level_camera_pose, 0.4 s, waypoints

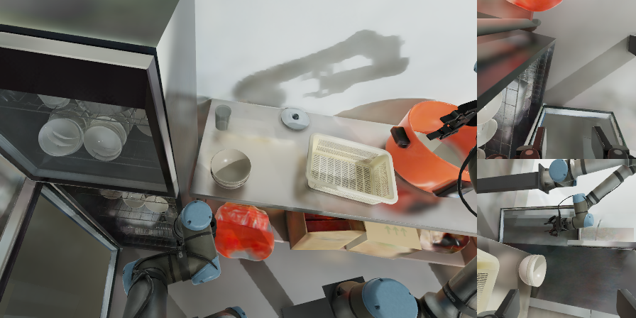R 670 514 509, -90 33 -29, -31 -94 -10, 88. L -120 897 266, -23 97 9, 15 13 -98, 45. Camera 939, 9 82 57, 99 -10 0
R667628377410533471469406490088 L470724317477597509515513402045

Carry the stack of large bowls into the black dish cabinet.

R667629377410532471469405490088 L498706350495596529496529404045
